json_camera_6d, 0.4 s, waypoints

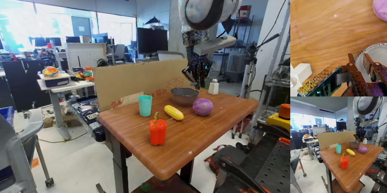R 225 -45 591, 24 88 41, -91 35 -21, 21. Camera 238, 0 -94 -34
{"arm": {"position": [0.225, -0.045, 0.591], "rotation": [0.329, 0.321, -0.888, -0.912, 0.351, -0.211], "gripper": 0.021}}

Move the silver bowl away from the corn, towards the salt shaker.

{"arm": {"position": [0.130, -0.046, 0.588], "rotation": [0.341, 0.308, -0.888, -0.905, 0.364, -0.221], "gripper": 0.040}}
